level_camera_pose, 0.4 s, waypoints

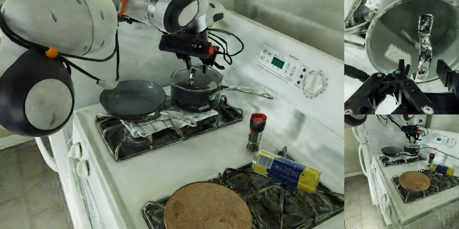R 78 434 859, 14 94 32, -91 -1 42, 50. Camera 594, 0 58 81, 100 0 0
R520608465514594532409499542050

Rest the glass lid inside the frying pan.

R519608464514594532409499542010
